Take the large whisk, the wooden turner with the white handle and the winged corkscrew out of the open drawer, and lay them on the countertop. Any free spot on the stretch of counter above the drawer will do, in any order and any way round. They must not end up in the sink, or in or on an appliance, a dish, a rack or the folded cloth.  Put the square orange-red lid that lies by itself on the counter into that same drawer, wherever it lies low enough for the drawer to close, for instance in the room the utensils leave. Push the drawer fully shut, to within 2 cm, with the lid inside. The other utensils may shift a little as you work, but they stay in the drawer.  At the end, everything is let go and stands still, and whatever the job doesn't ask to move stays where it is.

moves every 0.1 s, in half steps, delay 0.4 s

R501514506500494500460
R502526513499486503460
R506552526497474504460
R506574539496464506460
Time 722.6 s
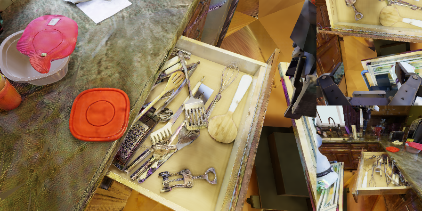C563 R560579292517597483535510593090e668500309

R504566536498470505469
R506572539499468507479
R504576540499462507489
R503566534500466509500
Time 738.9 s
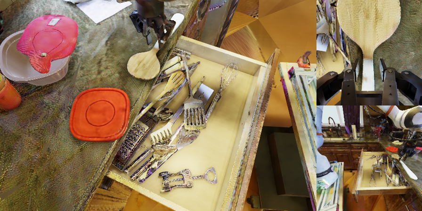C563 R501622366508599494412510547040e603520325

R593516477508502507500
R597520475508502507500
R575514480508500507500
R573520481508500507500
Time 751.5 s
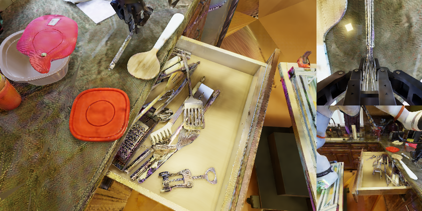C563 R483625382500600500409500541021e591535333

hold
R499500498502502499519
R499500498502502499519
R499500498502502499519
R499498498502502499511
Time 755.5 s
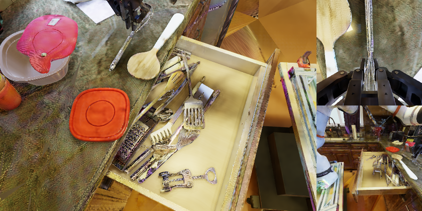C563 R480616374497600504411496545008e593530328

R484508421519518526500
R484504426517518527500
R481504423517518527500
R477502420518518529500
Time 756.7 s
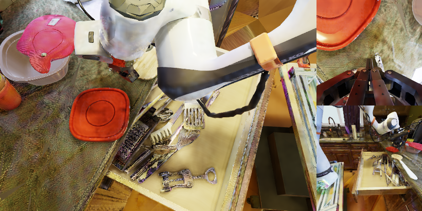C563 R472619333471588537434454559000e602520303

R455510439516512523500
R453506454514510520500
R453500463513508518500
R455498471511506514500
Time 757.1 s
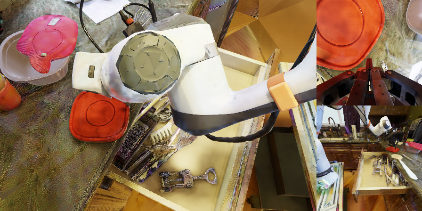C563 R471619321466581547445442561000e602521295

R459496480511504510500
R463496482511504508500
R463496482511504508500
R464496480511504508500
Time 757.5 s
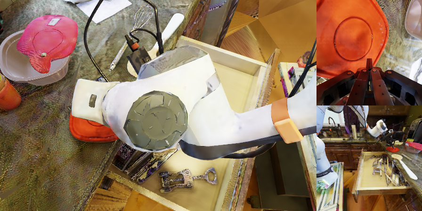C563 R469621314462577552453436561000e602523289

R465498477511504508500
R466498476511502508500
R467498483510502506500
R470498488507500505500
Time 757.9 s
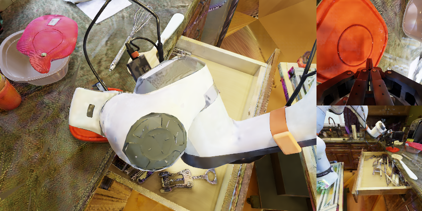C563 R468621312461574554456433560000e601525286

R471496494506500504500
R471496496506500504500
R471496496506500504500
R472496493506498504500
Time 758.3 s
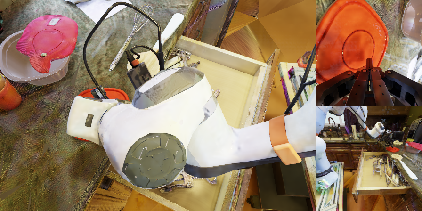C563 R467621309461573556458431560000e601526284

R474498492505498502500
R480498494
R488498497
R494498501
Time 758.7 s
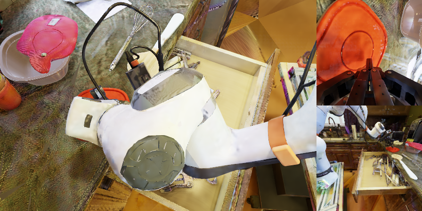C563 R466620310460572557459430559000e600527284

hold
R502498504
R504500503
R504500500
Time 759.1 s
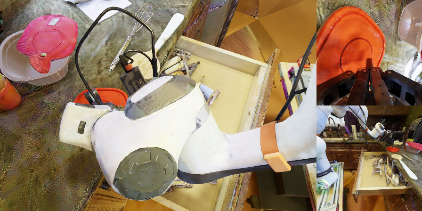C563 R463620309459570559459429557000e599529283

R504500500
R505500497
R505502497
R505500497
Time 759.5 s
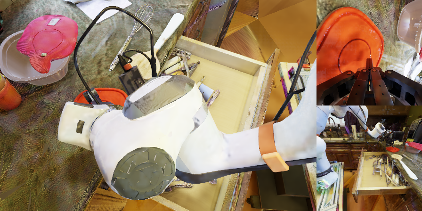C563 R463620309459570559459429557000e599529283

R505500497
R505502497
R505502497
R505502497
R505500497
R504500498
R504500500
R504502500
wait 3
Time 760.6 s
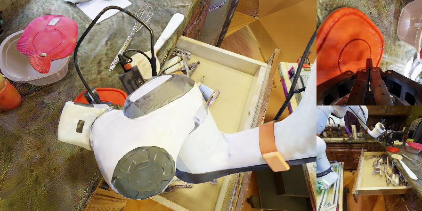C563 R463620309459570558459429557000e599529283

hold
hold
R497508499
R498518501
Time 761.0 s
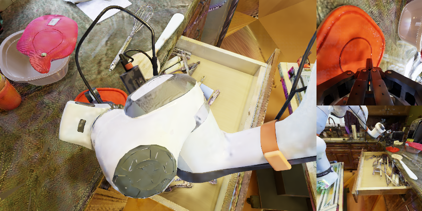C563 R464620309460571558459429558000e599529283

R498528501
R496536500
R491538500
R487540500
R485532501
R485524501501502506500
R500516491499502507500
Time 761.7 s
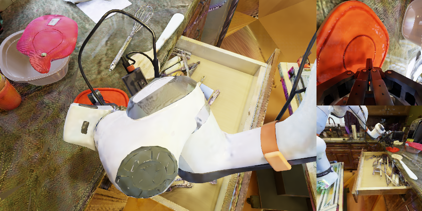C563 R465623309461572558457430558000e599529283

R519516484499502507500
R539516475501502506500
R560516467501502506500
R575516462
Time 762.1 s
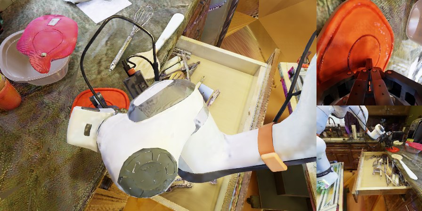C563 R466625309461572558457430557000e599529283

R582516463
R580516468
R576516474
R557516488
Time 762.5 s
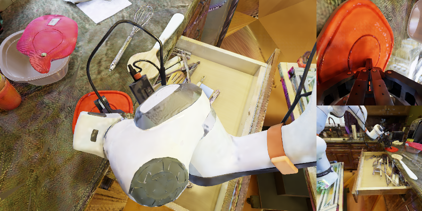C563 R471626304460571558458429557000e602526282

R539516499
R525494506
R515474508
R514462498505504506520
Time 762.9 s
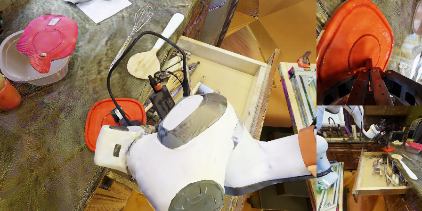C563 R480626299459571557457430557000e607522281

R516452488509504509520
R528456462518504514517
R537466444523504520508
R539478439526506521500
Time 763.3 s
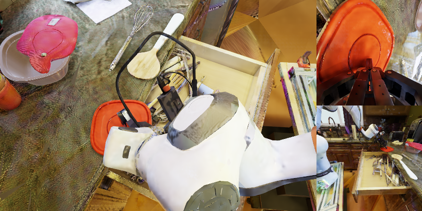C563 R482625299460572557457430558003e610520282

R536488445524506522532
R525492459524506522532
R512492474521506521529
R504492485518504520520
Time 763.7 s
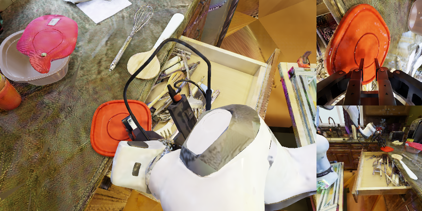C563 R488621289456565562460424551022e614518279

R495492494515504517510
R490494498515504517500
R489494501512504516500
R488496499512504516500
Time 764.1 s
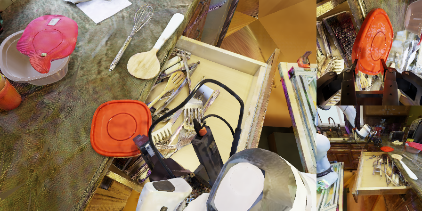C563 R493621283453558567464419546051e617519275

R489498496512504516500
R491498495513504518500
R489498496513504518500
R487494500512504516500
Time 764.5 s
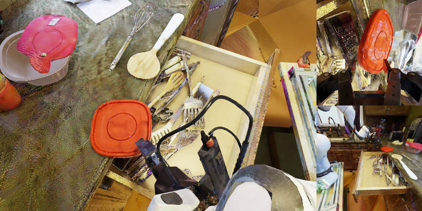C563 R494623281452555568466417543052e618520272

R484488503509504514500
R480484505509502514500
R478480506506502513500
R479480503506502513500
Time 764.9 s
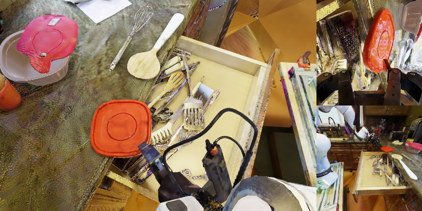C563 R496625280451552570468415541052e618521270

R481484502505502511500
R486490498504502509500
R489496496504500505500
R494500496
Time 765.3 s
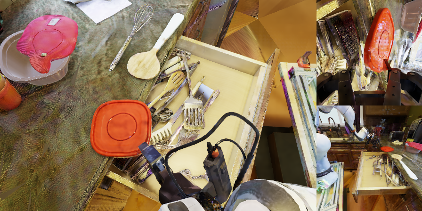C563 R495624281450549571470413540052e618522269

hold
hold
hold
hold
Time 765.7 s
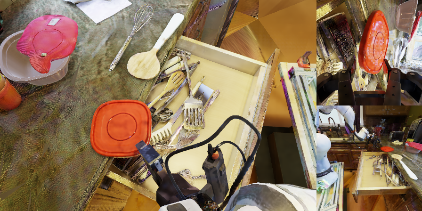C563 R493623280449546573473411538052e618523268

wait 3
R495508509
R487516519
R478526528
R471536536
R466542534
R463544529
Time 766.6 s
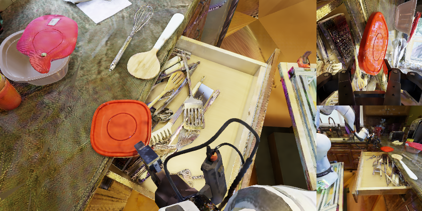C563 R492623281449546573473411537052e617524267

R468534516
R475524503
R482518495495498503460
R485514492495498503460
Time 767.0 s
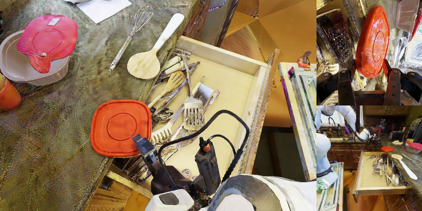C563 R490627287451546574473411537052e615526267

R488514493494498501460
R489512496496498500461
R493510499497498499471
R497508499497500499477
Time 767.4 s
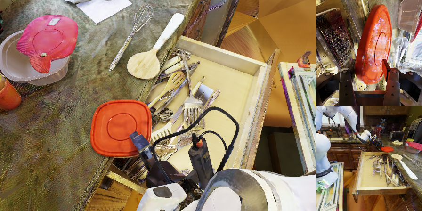C563 R488628288450546574473411537035e613527267

R501510497497498499477
R504512498497498499477
R504512498
R505512497
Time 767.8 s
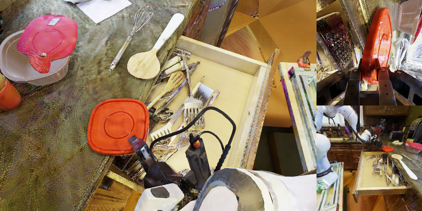C563 R487628288449546573474411537023e613528266

R505510497
R505510497
R505494497
R505476497
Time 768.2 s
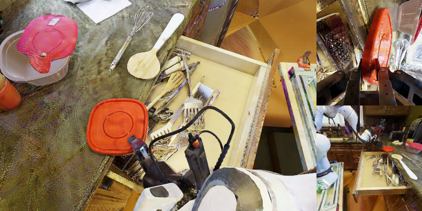C563 R486628288449546573474411537023e613528267

R505456497
R505438497
R509424500
R512414501
R517416503502500495481
R520420506504502494482
R523440507505502493485
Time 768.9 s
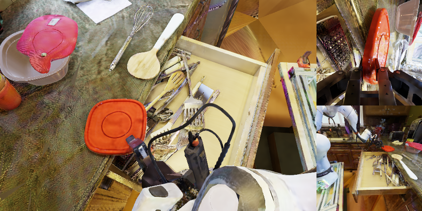C563 R485624287448546572475411539020e613526268

R525458506505502493487
R525472506506502495488
R528480507506502495489
R528480507506504495489
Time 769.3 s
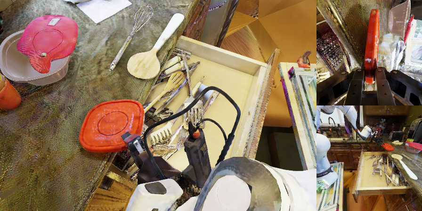C563 R484615287447547571475412540013e615522271

R528480507506504495490
R525482506506502495490
R520484506
R513488505
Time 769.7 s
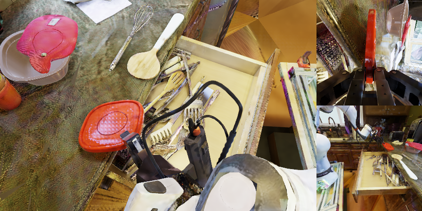C563 R484614287447547571475412540012e616521272

R505492506
R500496504
R497500504
R494500501
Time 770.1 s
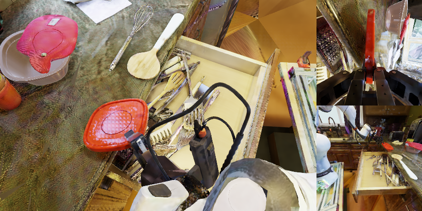C563 R487612287449547572473412538011e617520273

R494502501
R494500501
R494500501
R494500501
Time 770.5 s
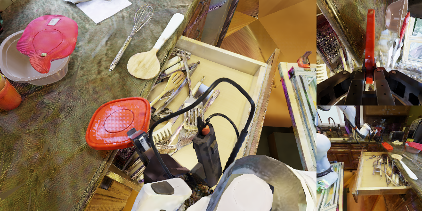C563 R488611288449547573472412538011e618519274

R493500499
R495502498
R495502498
R495502498
R495502498
R495502498
R495500498
R495500498
R495498498
R495500498
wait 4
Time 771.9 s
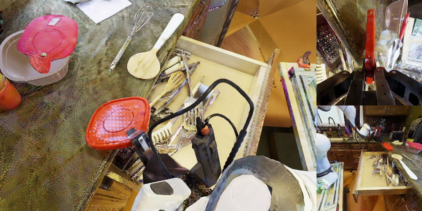C563 R487611287449546573473411537011e618519273

hold
R519490498
R538480495
R564470500
R594460506
R589466510
R601476529494514496490
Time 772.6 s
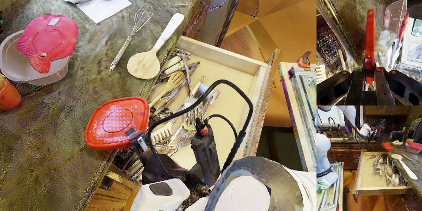C563 R487610287448546572473411537011e619518274

R605484547494526496490
R596490552494530496490
R598500557493534495490
R603506561491536495490
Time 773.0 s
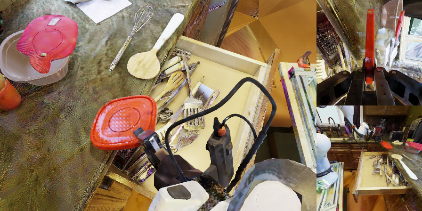C563 R495606288450545574475411538011e623514278

R607510566490538494490
R611512569488540494490
R612512571488540494490
R610512571488540494490
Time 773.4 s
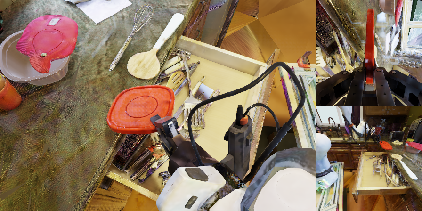C563 R505605296461546580482411542011e625511282

R610514571488540494490
R609518570488540494490
R608520568488540494490
R608522568488540494490
